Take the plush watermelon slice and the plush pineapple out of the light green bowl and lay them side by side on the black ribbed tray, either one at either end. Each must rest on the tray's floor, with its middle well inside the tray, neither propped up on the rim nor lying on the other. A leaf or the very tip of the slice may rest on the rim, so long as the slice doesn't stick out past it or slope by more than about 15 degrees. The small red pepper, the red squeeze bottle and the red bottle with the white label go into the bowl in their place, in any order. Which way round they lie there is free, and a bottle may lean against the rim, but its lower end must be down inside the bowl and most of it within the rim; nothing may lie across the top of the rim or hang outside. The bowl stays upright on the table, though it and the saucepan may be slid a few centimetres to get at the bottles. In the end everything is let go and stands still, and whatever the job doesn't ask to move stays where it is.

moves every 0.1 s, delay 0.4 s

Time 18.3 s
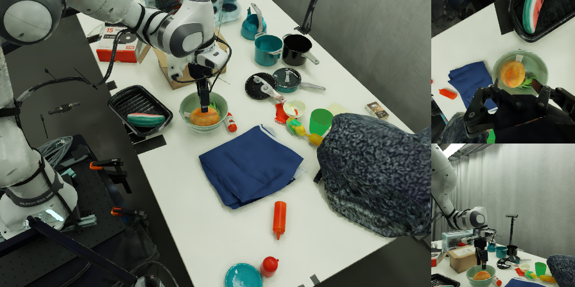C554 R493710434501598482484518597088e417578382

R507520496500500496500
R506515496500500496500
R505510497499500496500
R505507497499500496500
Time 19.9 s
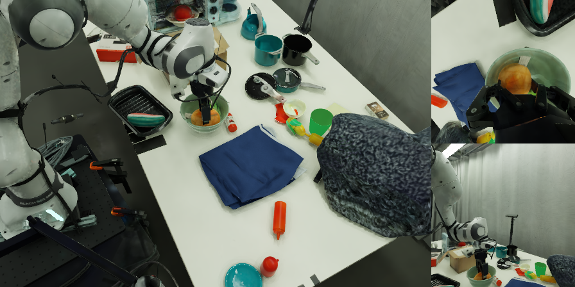C554 R495724433503598483484517597074e423583385

R499504499
R499496500
R499488501
R498472504
R497457506
R496447508
R495442509
R493454509
R491469507
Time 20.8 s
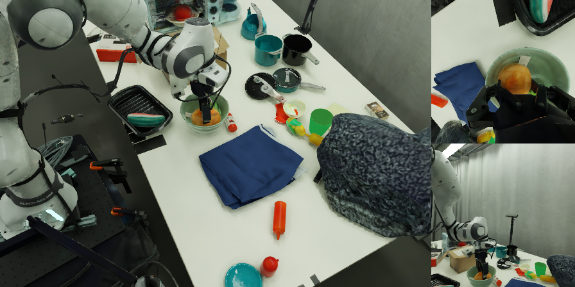C554 R495722433504599483484517597074e422582384

R491482506500500504490
R491489505500499504490
R492491505500499504490
R492491506501499504490
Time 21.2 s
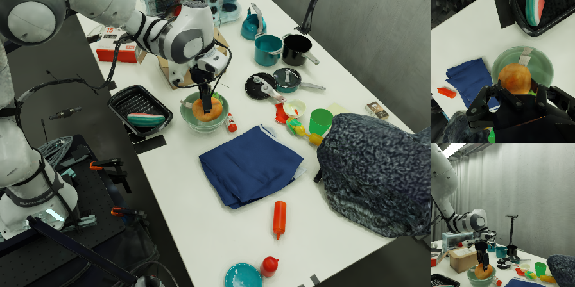C554 R496711434506598482485518597074e418579382

R494491505501499503490
R497492504
R499494501
R500497500
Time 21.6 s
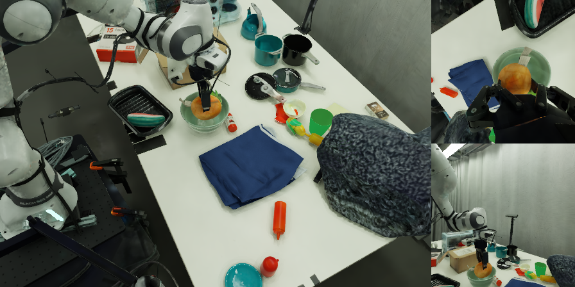C554 R495709434504598482485518597074e416578381

hold
hold
R500502499
R500502499
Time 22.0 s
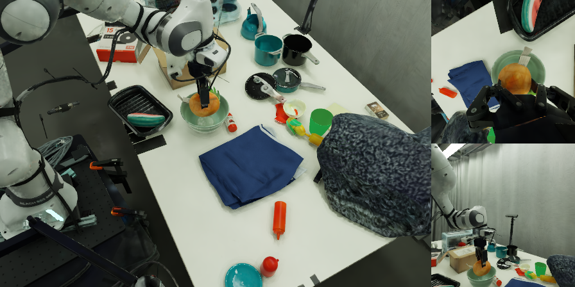C554 R494707436503598483484518597074e416577381

R500502499
R500502499
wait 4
R500489502501498500490
R500476504501496501490
R493456510503493501490
R487440515504491501490
R473448517504490501490
R462462517503491501490
R456479515503491501490
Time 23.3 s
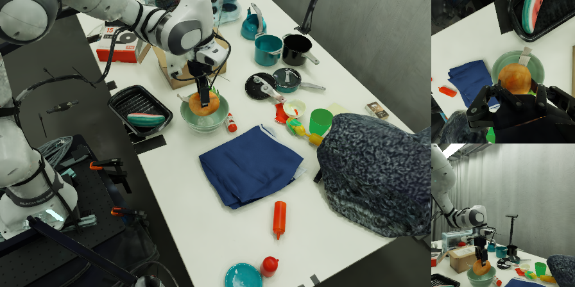C554 R494705436502599483482517597073e414577380

R452498512502491501490
R452509510502492501490
R453515510503492501490
R467511507504494500490
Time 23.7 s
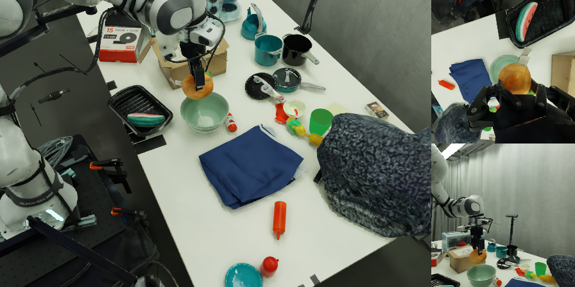C554 R487692442502599488473513595073e407573377

R468511507504494499490
R467511509504493499490
R461514511505492499490
R469509509504494499490
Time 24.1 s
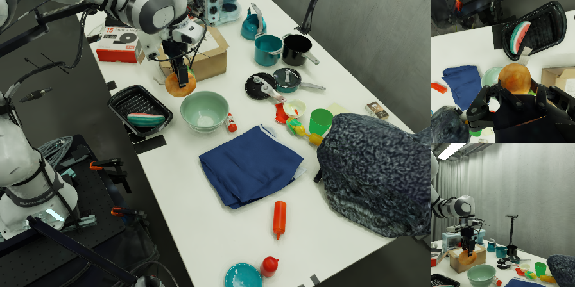C554 R473694445500599489465511593073e402571376

R468510509504494499490
R466510510504494499490
R461513512505493499490
R469509510504494499490
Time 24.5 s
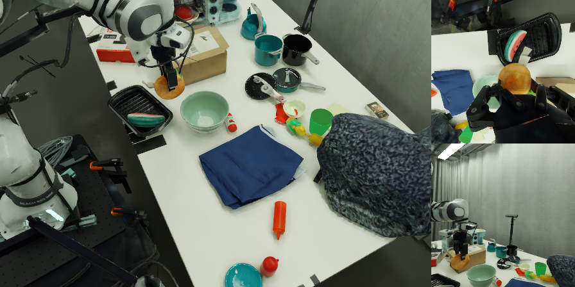C554 R462700448500600491458508590073e399570375

R468510509504494499490
R467511510504494499490
R462513512505493499490
R470509510504494499490
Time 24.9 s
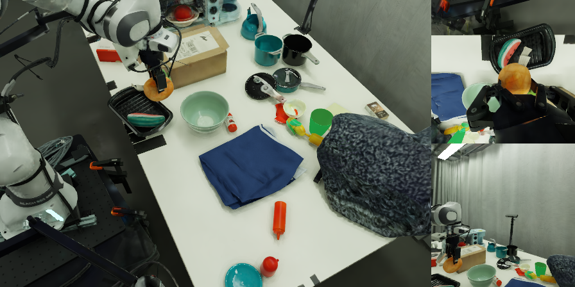C554 R453704450499600493453506588073e397570376

R470513510504494499490
R471516510505494499490
R472518511505494500490
R474522511504494500490
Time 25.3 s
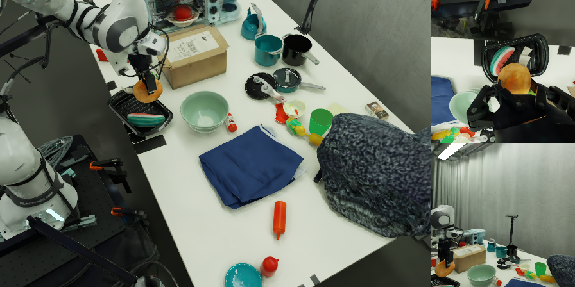C554 R443709453499600495448503585073e396570376

R479523510504494500490
R484522510503495500490
R489518509503496500490
R493516508502496500490
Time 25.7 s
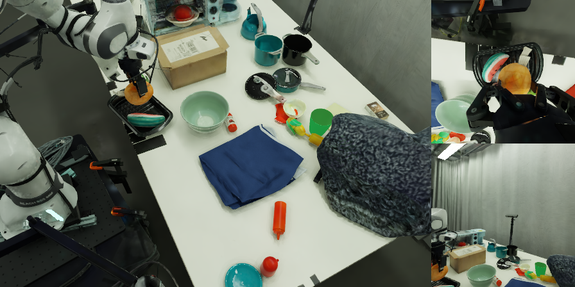C554 R434714455499600498443501582073e395570378

R496513507502496499490
R497512507502496499490
R498511507502496499490
R498510506502497498490
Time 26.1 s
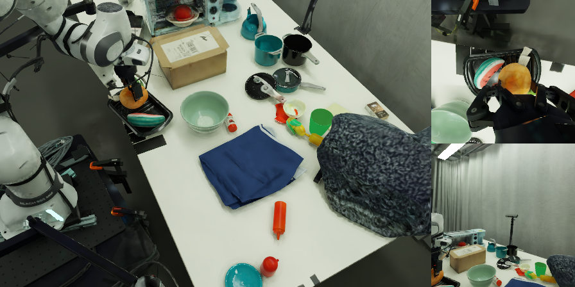C554 R430720455497600500440499580073e397571381

R499510506502497498490
R499509505502497498490
R500507505502498498515
R501504505502498498515
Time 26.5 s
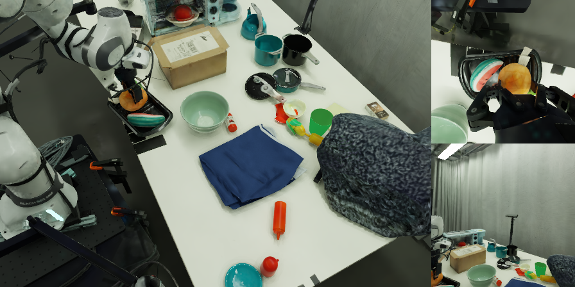C554 R428723456496600501439497579073e400572383

R501502504501498498515
R501501504501498498510
R502501504
R502501504
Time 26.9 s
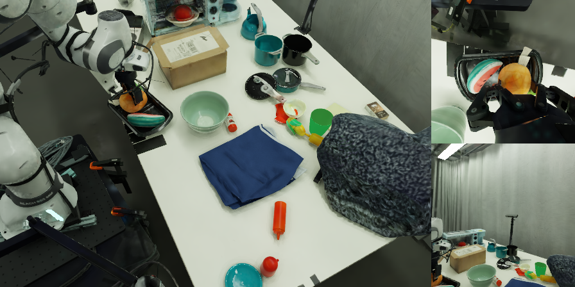C554 R428725456496600501438497578078e401573384

R501501503
R501501502
hold
hold
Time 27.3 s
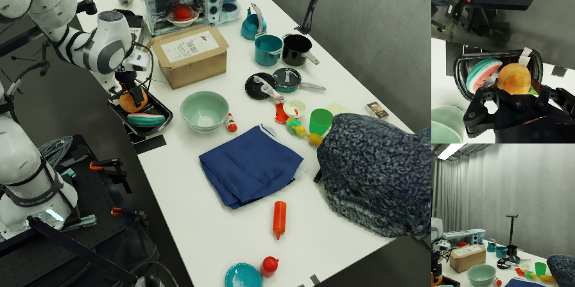C554 R428725457497600502437497577088e401573385

hold
hold
hold
hold
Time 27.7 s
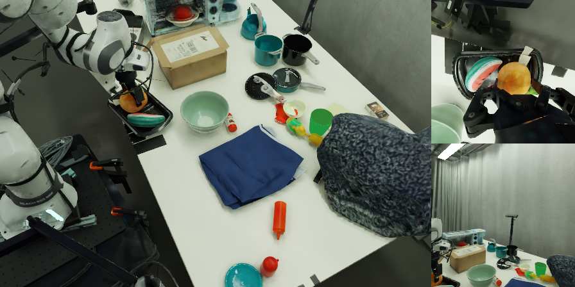C554 R428726457498600502436497576088e401574385

hold
hold
R500488499499500501500
R501476498498499502500
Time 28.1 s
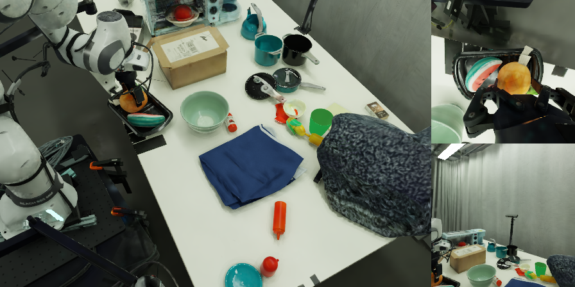C554 R428726457498600502436497577088e401573385

R509459488496498503500
R516444478495497505500
R524448468495496505478
R527459462496496505478
R527472458496496505481
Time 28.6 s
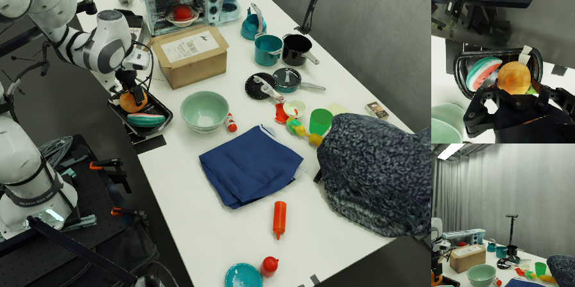C554 R429724457498600501437497577088e400573384

R517484468498497505491
R516492468498497506500
R517495466498496506500
R521496461497496507500
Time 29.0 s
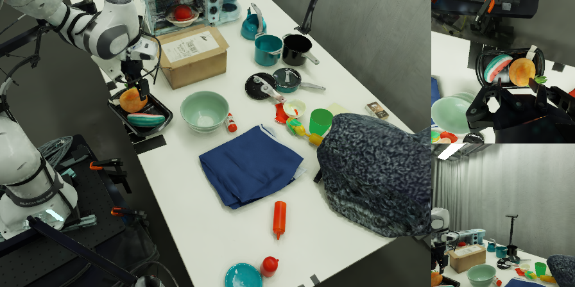C554 R438710448495600495435500576066e394569375

R517496469498497506500
R519495468498496505500
R521494468497496505500
R525494464496495505500
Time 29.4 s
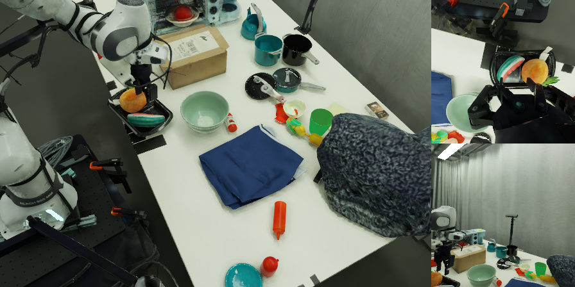C554 R445710439492599492434501575066e394569373

R521494470497496505500
R523495470497496505500
R524496468497495505500
R528497465496495506500
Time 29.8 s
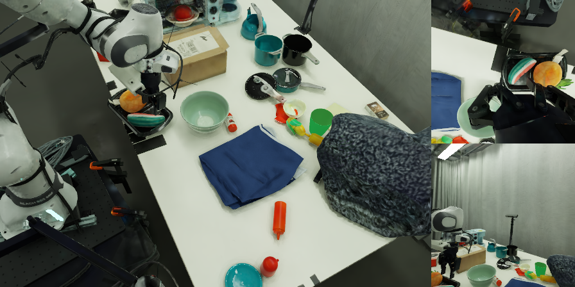C554 R452710430489599489434501575066e395569371

R523498472497495505500
R524499472497495506500
R525499470497495506500
R529499466496495506500
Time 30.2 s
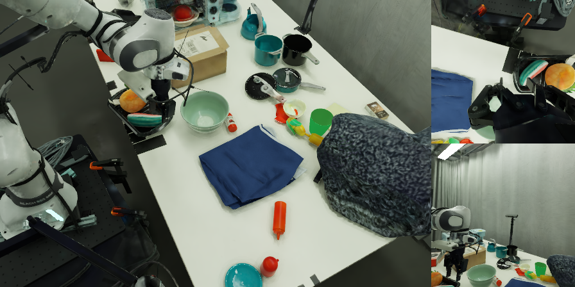C554 R460709421487598486433502574066e397569370

R523499473497496506500
R524499472497496506500
R525499470497495506500
R529499466497495507500
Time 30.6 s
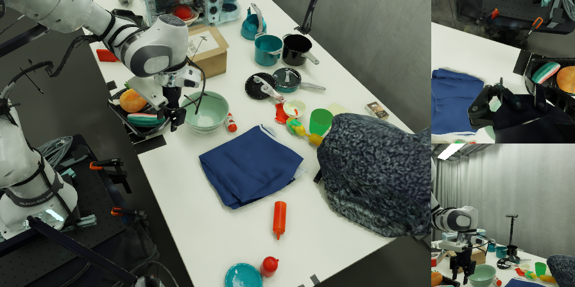C554 R467709412485597483431502572066e401569370

R524499473498496506500
R525500472498496506500
R526500470497496506500
R529499466497495507500
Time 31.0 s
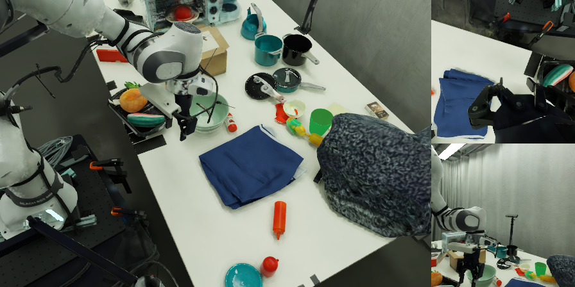C554 R474709404483596479430503571066e404570370

R523499473498496506500
R525499472498496506500
R526499470497496507500
R529499466497495507500
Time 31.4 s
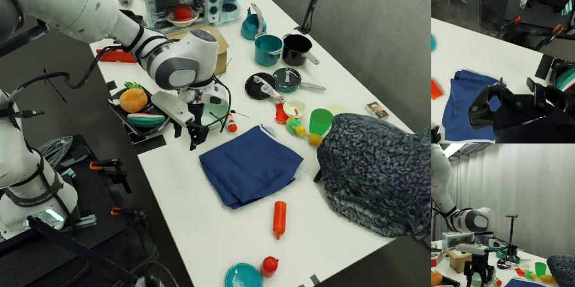C554 R482709394481595476429504570066e410572370

R524499473498496506500
R525500472498496506500
R526500471498496507500
R529499467497495507500
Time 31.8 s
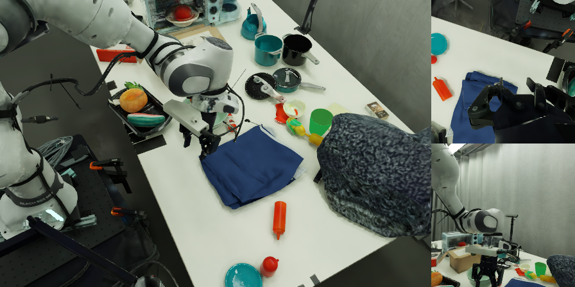C554 R489709386479594472428504569066e414574370

R524500474498496507500
R525500472498496507500
R526500471498496507500
R530500467498496507500
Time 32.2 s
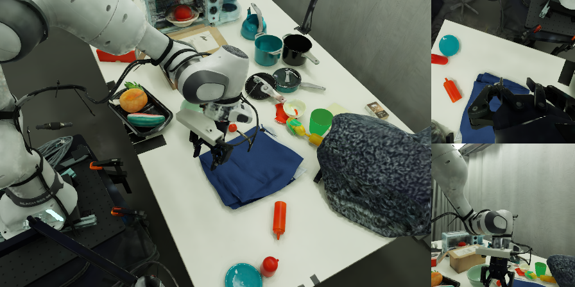C554 R498709376477592468426505568066e420577370

R524500474499496506500
R525501472499496507500
R526500471499496507500
R530500467498496507500
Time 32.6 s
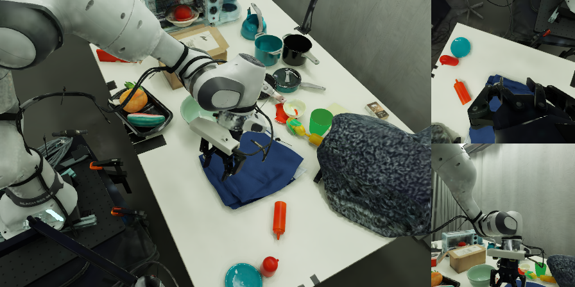C554 R505709367475590464425505566066e426580369

R524500474499497506500
R525501473499497507500
R526501471499496507500
R530501467498496508500
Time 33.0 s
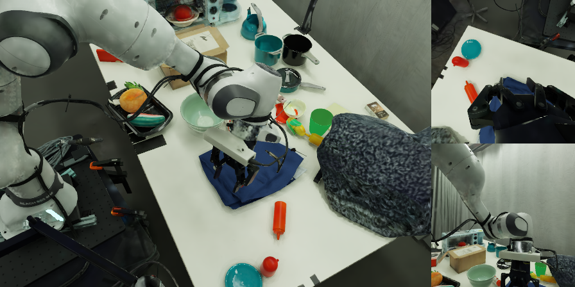C554 R513709358473588461424505565066e432584369

R525501474499497507500
R526502473499497507500
R528502471499496507500
R531501467499496507500
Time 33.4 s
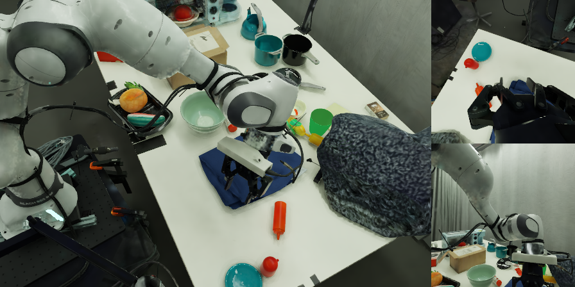C554 R520709349471586457423505563066e437589368

R525502474500497507500
R525503472500497507500
R527504470500497507500
R530504467499497507500
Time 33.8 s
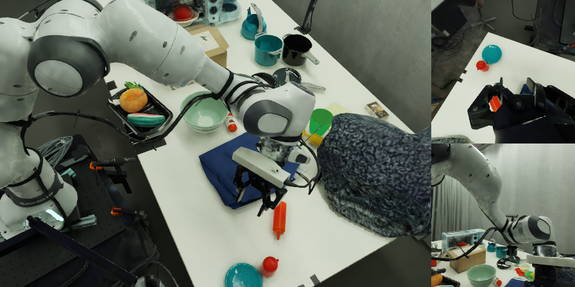C554 R528709340470583454421505561066e443595367

R525504474500497506500
R522508475500497506500
R519510478501497506500
R517510479501497506500
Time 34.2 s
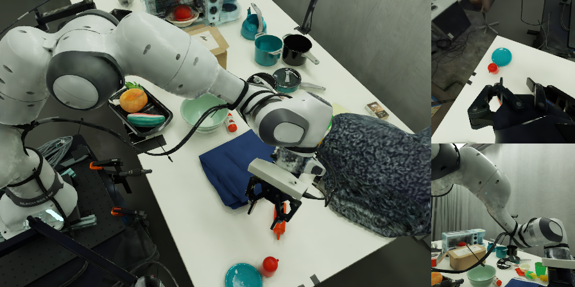C554 R536709331468581451420505560066e449602366

R515509481501498506500
R512508484502498506500
R508509488502498505500
R505510491502498505500
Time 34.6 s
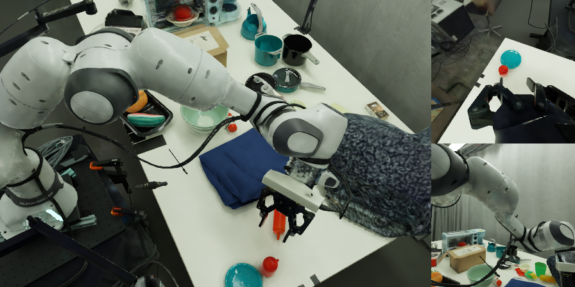C554 R542711324467579448419505559066e454610364

R502510493502498505500
R500510494502499505500
R500510494503499505500
R499509493503499505500
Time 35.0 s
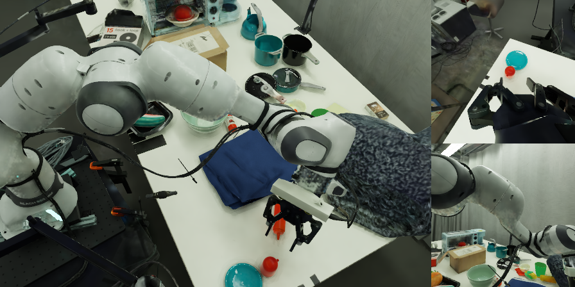C554 R545713320466577447419505558066e457615363

R499507494503499504500
R499505496503499504500
R498503498503499504500
R498502499504498504500
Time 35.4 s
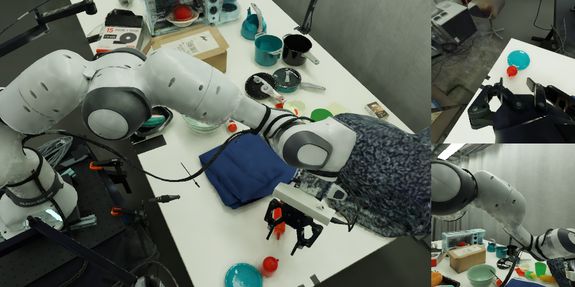C554 R546716318465576445419505558066e458618363

R498502499504499504500
R498501499504499504500
R498502500503499503500
R499503502503500502500
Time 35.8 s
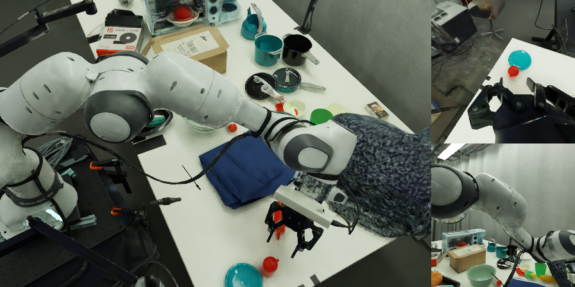C554 R546716317465576445419505558066e459620363

R499503503
R499502504
R500501503
R499501503
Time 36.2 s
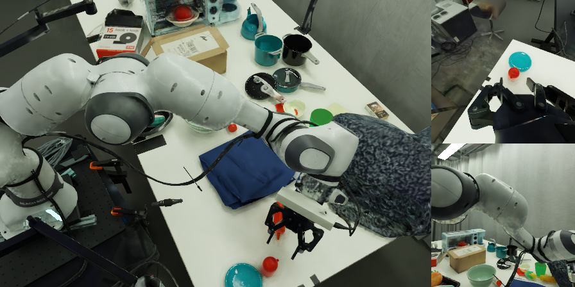C554 R545716316464575445418501557066e459621362

R499501502
hold
hold
hold
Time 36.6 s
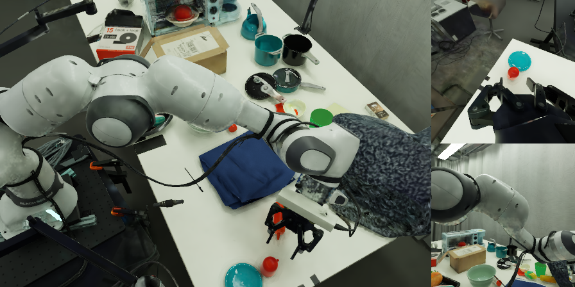C554 R545717317463576447418500557066e459621361

hold
R495508495
R490517490
R486525484
